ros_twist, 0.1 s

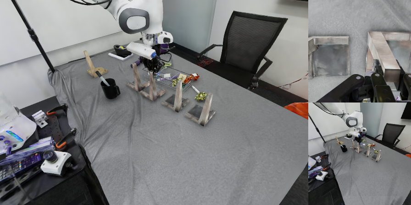R 639 -139 175, -4 4 -100, -21 98 5, 19. Camera 263 -713 611, 40 62 -68, 81 -59 -6

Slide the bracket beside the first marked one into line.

twist: {linear: {x: 0.000, y: 0.000, z: 0.000}, angular: {x: -0.03, y: -0.01, z: -0.01}}
gripper: {position: 0.000}
